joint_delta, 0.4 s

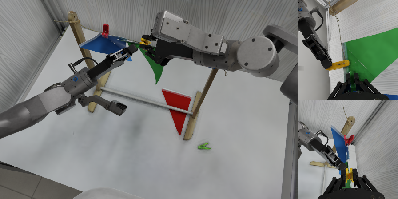R joints 119 28 -117 -94 78 -1 22, 452 138 459, 19 89 -41, 89 2 45, 15. L joints -20 73 47 -110 47 4 40, 464 175 406, 65 -67 35, 51 5 -86, 9. Camera 134 23 897, 38 13 -92, 31 -95 0

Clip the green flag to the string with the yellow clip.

R471486529564555544585496 L504564487434409482427491
